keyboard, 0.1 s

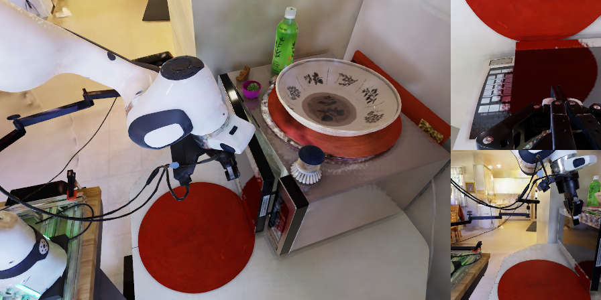R 25 577 437, 28 95 9, -22 -3 98, 0. Camera 851, 0 74 67, 100 0 0

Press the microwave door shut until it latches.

> d6 w1
